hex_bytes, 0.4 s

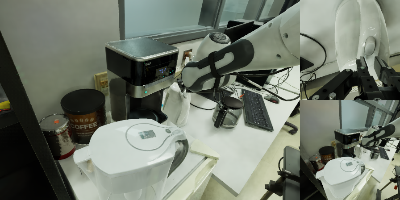R 205 410 723, -8 87 49, -99 0 -16, 20. Camera 660, 4 56 83, 100 -7 0

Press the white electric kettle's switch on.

69680860E8049388021CA
